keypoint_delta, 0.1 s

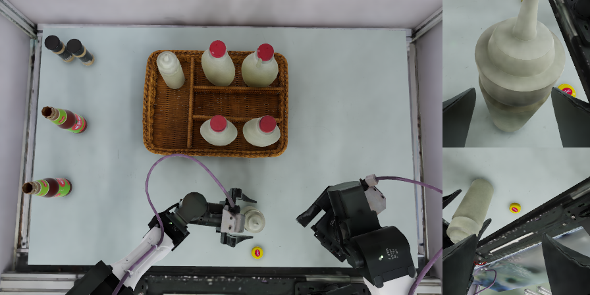R 208 790 -98, -4 99 11, 73 10 -68, 71. L 78 922 -90, 97 20 -14, -12 -8 -99, 84. Camera 1008, 0 99 11, 100 0 0

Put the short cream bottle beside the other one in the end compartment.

R511497491494499503504501501 L504488501496494490505481499
